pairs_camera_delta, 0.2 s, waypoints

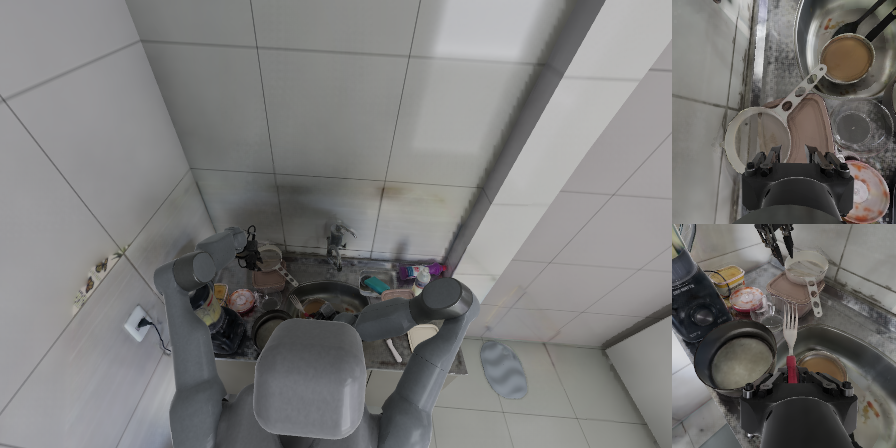R -112 382 1170, -48 17 86, 71 -49 50, 15. L -348 198 1326, 18 47 86, 0 88 -48, 38. Camera 1400, 3 -69 -72

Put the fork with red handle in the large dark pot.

R: position x=-17 y=+0 z=+0 rotation rx=+0.6 ry=-0.8 rz=+0.2 grip=-15 | L: position x=+0 y=+0 z=+0 rotation rx=+0.0 ry=+0.1 rz=+0.2 grip=-1
